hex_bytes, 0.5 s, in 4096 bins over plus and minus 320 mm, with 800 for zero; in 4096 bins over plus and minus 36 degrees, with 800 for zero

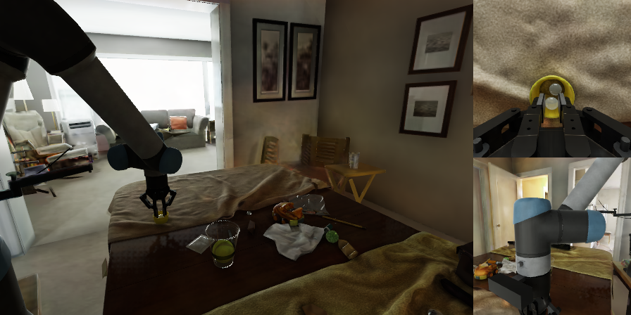R -291 426 782, 0 100 0, 95 0 31, 17. Camera 478, 0 26 96, 100 1 0

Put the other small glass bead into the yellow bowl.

7FD7FF800800800800FFF
